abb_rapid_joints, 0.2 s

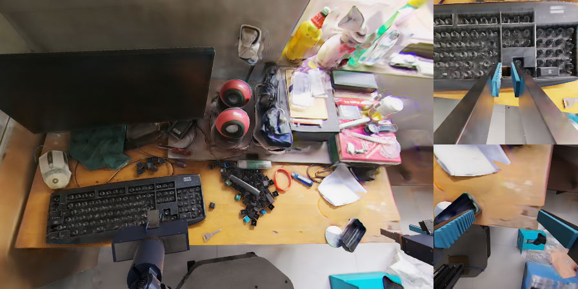R joints 119 -66 61 134 34 -129 -131, 301 -441 79, 29 -1 -96, -1 -100 1, 91. L joints -105 -90 148 -122 9 117 -55, 420 261 41, 41 1 -91, 2 -100 0, 14. Camera 386 182 735, 32 -15 -93, -12 -99 12
T_ROB_R: MoveAbsJ [119.4,-66.2,61.4,133.5,34.1,-128.7,-131.2], vmax, fine, tool0;
T_ROB_R: g_MoveTo 91.4;
T_ROB_L: MoveAbsJ [-105.3,-89.9,147.6,-121.9,8.5,117.0,-54.5], vmax, fine, tool0;
T_ROB_L: g_MoveTo 14.3;

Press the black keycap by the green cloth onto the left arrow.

T_ROB_L: MoveAbsJ [-104.4,-89.8,148.5,-122.2,9.3,117.0,-55.0], vmax, fine, tool0;
T_ROB_L: g_MoveTo 0.0;
